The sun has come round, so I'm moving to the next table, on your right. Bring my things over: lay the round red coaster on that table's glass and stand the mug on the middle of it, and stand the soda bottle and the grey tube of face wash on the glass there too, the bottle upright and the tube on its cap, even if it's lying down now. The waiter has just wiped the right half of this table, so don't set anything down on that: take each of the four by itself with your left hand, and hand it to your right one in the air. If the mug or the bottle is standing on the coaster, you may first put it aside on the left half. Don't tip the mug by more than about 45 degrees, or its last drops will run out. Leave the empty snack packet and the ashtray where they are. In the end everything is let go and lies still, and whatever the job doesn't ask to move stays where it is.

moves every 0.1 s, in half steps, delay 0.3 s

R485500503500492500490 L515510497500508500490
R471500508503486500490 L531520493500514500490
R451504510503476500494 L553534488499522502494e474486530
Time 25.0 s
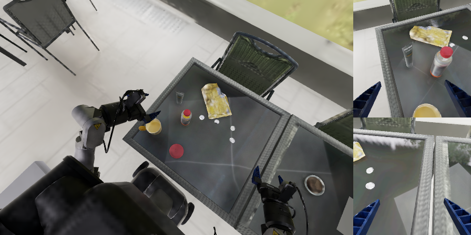C573 R614684239533557575591501459102e545641137 L474657317566559547558501418102e408647232

R436506514503468500500 L566542483499530502500e467482545
R421508517503460500500 L564550479496534502500
R411510519506454499500 L564546484496530502500
R406510520506452499500 L563540488499528502500
R406510520504454501500 L561536487499528502500e510498549
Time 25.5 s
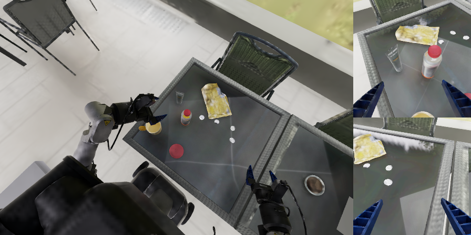C573 R601683243517554583598502479093e548638134 L485665315573559534542501409093e404646238

R405506525506452499500 L550532488499522502500e507496543
R408506524506452499500 L540526491499518502500
R419504523506458499500 L522514494498510499500
R428502520504464501500 L508504499
R445500515504474501500
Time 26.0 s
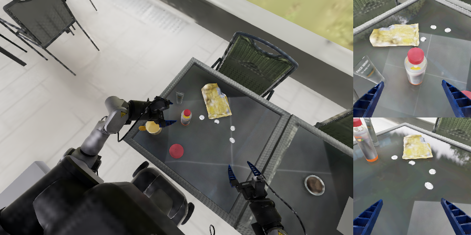C573 R576685248480549585597501523093e553636135 L499674311577561516520500402093e407646248

R459500514503480500500
R479502507500490500500
R493500505
hold
hold
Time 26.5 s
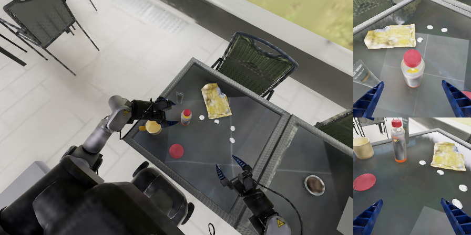C573 R562686252459547578588500547093e557638142 L501675311578561513517500401093e408646250

L512514501
L522530504
L541550506
L551564509
L561564507
L562558508
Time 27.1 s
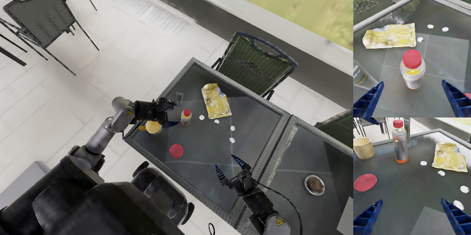C573 R561686252458546578588500547093e557638142 L505682312578561514517500402093e412647251

L553542506500500500460
L539530505500500500460
L520512503500500500460
L506502502500500500460e500496510
L500500500500500500460e494496508
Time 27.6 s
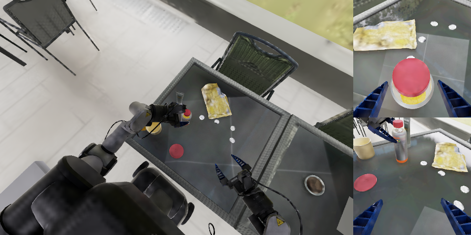C573 R561686252458546578588500547093e557638142 L518694314578561514517500402070e422650252

L500502500500500500460
L500484500500502500460
L501466498
L513454487502506501490
L525454474503512500490
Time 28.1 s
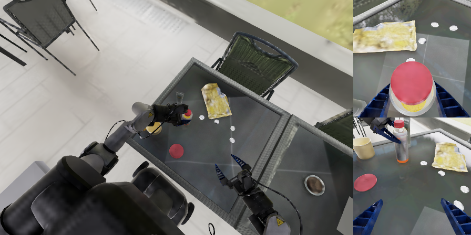C573 R561686252458546578588500547093e557638142 L519695313578561513517499401059e423650254

L543466448501522498490
L557478430501530498490
L568482413501538498490
L574480405501540498490
L576480402500540500490
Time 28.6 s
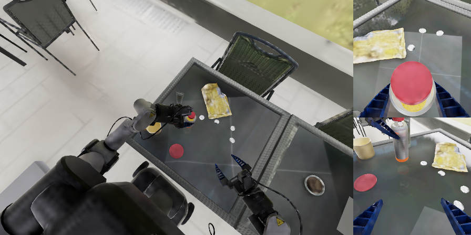C573 R561686252458546578588500547093e557638142 L527687303579562502502500400059e426649257

L578480401500540500490
L576480402501540498490
L575480404500540497490e559480541
L566482415498536499490e555476543
L555486429503530500490
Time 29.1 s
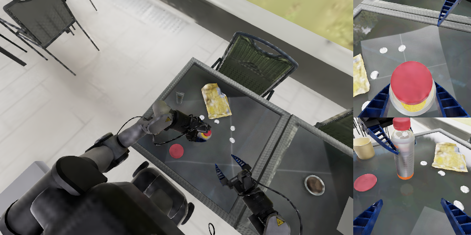C573 R561686252458546578588500547093e557638142 L543683281575562477470500404059e436649263

L542490446503522500490
L532490456500518500490
L516494480500510500490e516484522
L507496495e500488520
L499502504
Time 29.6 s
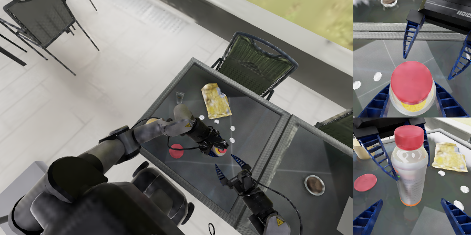C573 R561686252458546578588500547093e557638142 L557680262567561457446500416059e449645269

hold
hold
L502496501
hold
hold
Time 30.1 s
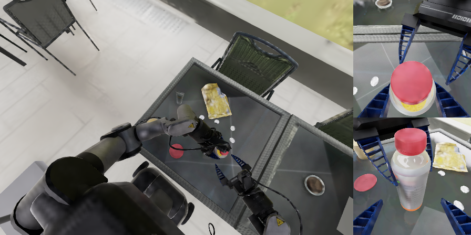C573 R561686252458546578588500547093e557638143 L558680260565561455444500417059e451643271

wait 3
R492508514
R484516530
R473524547503498502500
R468530557
R473528547502500501460 Le493492515
R479520540500500500460 Le492490517
R490510520500500500460
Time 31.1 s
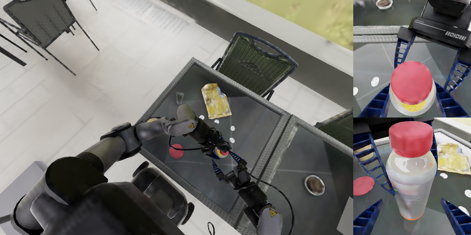C573 R558690259458546578588500547093e556640148 L559680260565561455444500417059e451643272

R497500508500500500460
R499498502500500500460
R499498502500500500460
R499498502503500500460 L501500498498500499535
L501500498498500499535
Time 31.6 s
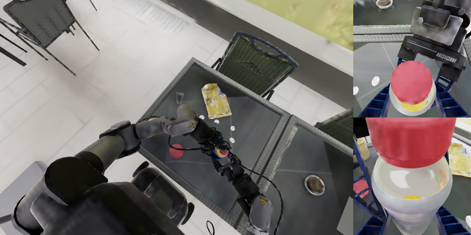C573 R554694265458546578588500547058e554643153 L558680261565562456444500417059e450642273

L487490507502500501528
L472482519502498501509
R518500494500506500490 L454464536
R535500487500512500490 L441456546
R566498478500520500490 L435462564502492501479
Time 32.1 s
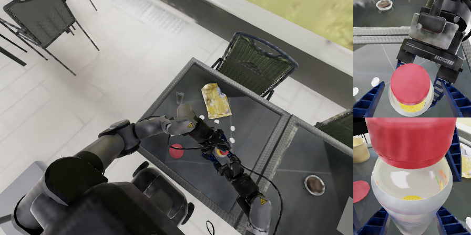C573 R554693266458545578588500547058e554643153 L557677261566561455444500417091e447641275

R583496471500526500490 L432476574502484501479
R605498463498532499490 L432492581500478503487e424482516
R614498457498536499490 L436500582499478502500e427482512
R624496455500540500490 L438504583502476501500
R623498454500540500490 L439504584502476501500
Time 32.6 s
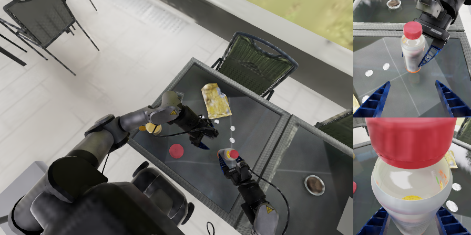C573 R568693261470545584594500533058e553642149 L543669275569561460450500413072e435639279

R623500449498540499490 L438506583500476503500
R622500448498538499490 L438508586500474503500
R622500445498538499490 L436514585499474502500
R622502445498540499490 L436516585499476502500
R620502441500540497490 L434520585500476503500
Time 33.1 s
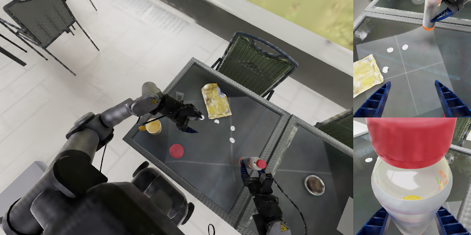C573 R598692250501546589600501499058e552640143 L528669295575562475469500405071e420635280

R617502441501540498490 L436518585502476501500
R615506437500540500490 L436522582502476501500
R612504438500540500490 L436524582499474502500
R609506438498540499490 L435524584499474502500
R606508438498538499490 L436524585500476503500
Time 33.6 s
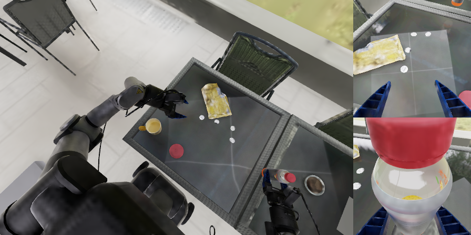C573 R628693236532546583593500464058e553640142 L513672316578562491489500401071e411633277

R585524452501528498490 L438524579500478503500
R566538465501522498490 L442524574502478501500e501504496
R535548481500514500490 L452520559500482500500e504506495
R514544495 L463516544499486502500
R506524499 L479510524499492502500
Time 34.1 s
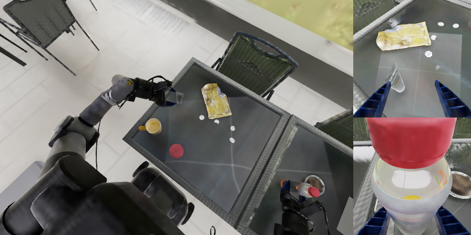C573 R654700220557546568577500436058e557640147 L497678338578562509512500401071e408632276

R503506502 L491502511
R503496502 L496500505
R502496501 L498500503
L498500503
L498500503
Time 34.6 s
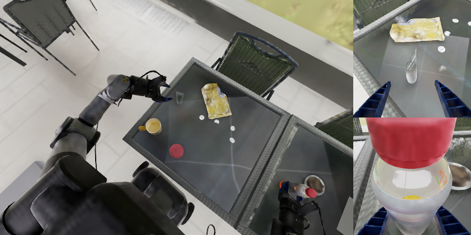C573 R656705220559546566575500434058e558641153 L493680343577563513518499402071e408633276

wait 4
R498508499 L509516502
R497516498499500502490 L519530505
R496520499 L538552504
R499514502 L548566507
R499510502 L558566504
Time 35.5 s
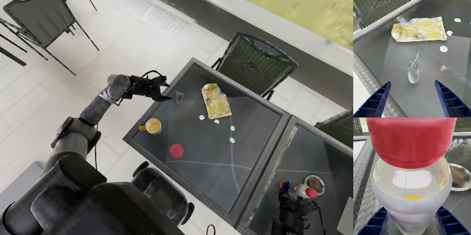C573 R656706219559546566575499434058e558641154 L494682344577563514518500402071e410633277

R499508502500500503490 L562560505
R499504502500500503535 L553542506498502499460
R499500502499500502535 L540530504498502499460
R489488489500500500530 L522512502500500500460
R477480474500500500510 L509504495500500500462
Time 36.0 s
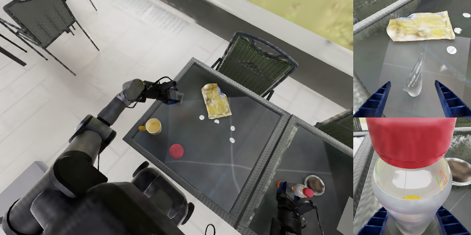C573 R655709219558547566575500434062e557641154 L507698347577563514517500402057e424637279

R460468454 L502500497500500500472
R451454446 L500502497500500500478
R437454461497492498500 L502484494500500500478
R431460481498486499500 L503464492500502500478
R429472510500480500500 L516460480500506500490
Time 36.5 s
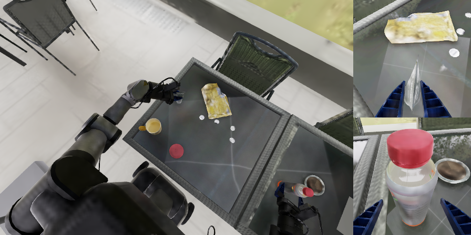C573 R649701213558547566575502433092e552641144 L509699347577563514518500402024e427637280

R433478527500478500500 L526468464500510500490
R432480538500476500500 L545482436500518500490
R432482541500476500500 L556490422500522500490
R432486541500476500500 L571494403497526500490
R432488541500476500500 L577492395500526500490
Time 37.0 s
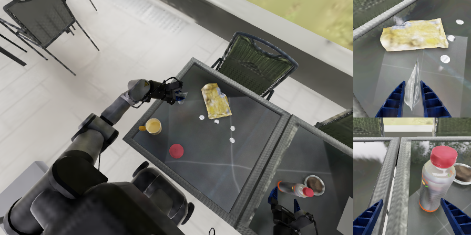C573 R634693215548546574584501445092e544638132 L513692342577563510513500401023e425637280

R432492541500476500500 L583488394501528498490e536520483
R430496541500476500500 L581488393498528499490e544518486
R428498540502476501479 L583486394498528499490
R428500540502476501479 L583486394501528498490
R431504540500476500487 L581488393500528500490
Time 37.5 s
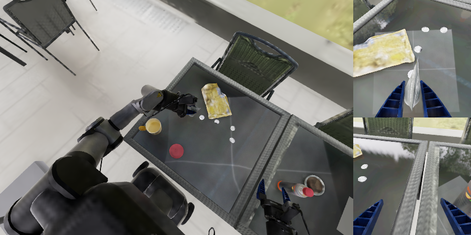C573 R617689225532546583593500464092e542637130 L531690318577563493491500400023e431640277

R428504543502474501500 L579488392500528500490
R429502546502474501500 L581486393500528500490
R430504544502476501500 L580490395498528499490
R428506543503476500500 L580488395498528499490
R428506543502476501500 L577490395500528500490
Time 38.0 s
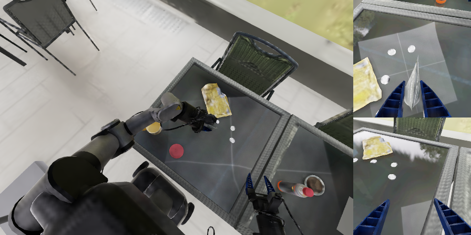C573 R600688235513545588599500486071e542638131 L551687291573563475467500406023e444642275

R428508543502476501500 L570490407500526500490
R430508541501476498500 L560490417500522500490
R439510536502480501500 L545492439500516500490
R449508529502482501500 L534494453500512500490e538474507
R472504516500490500500 L517498478e516482512
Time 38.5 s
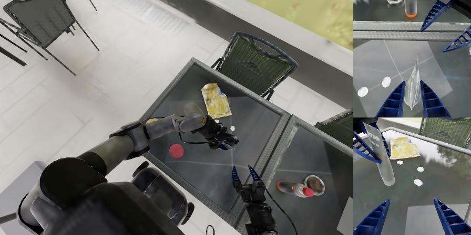C573 R582690246494544590600499507071e544640135 L570685266566563458446500416023e462639272

R489502507 L502500494
R496502502
hold
hold
hold
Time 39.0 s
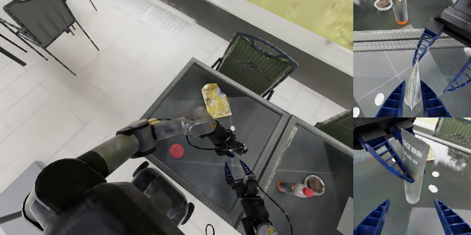C573 R574691250485544589599499517071e545641138 L576685259563563454441500420023e469635272

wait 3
R499508517503500502500
R499516534506500502500
R495522552507500501500
R492526562507500501500
R491522557504500501460 Le498488519
R493516545502500501460 Le497486520
R497508523500500500460
